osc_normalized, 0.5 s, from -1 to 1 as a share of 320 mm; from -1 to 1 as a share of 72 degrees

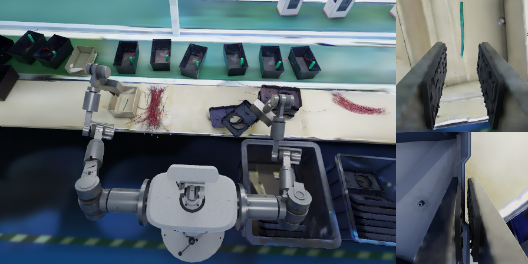R 602 -389 82, 18 3 -98, -69 -70 -15, 3. L 699 533 179, 24 -4 -97, -17 -99 0, 21. Camera -149 -14 1324, 46 1 -89, 4 -100 1

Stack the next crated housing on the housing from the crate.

[0.024, 0.185, 0.004, -0.091, 0.057, -0.298, 1.00, 0.000, 0.000, 0.000, 0.000, 0.000, 0.000, 0.54]
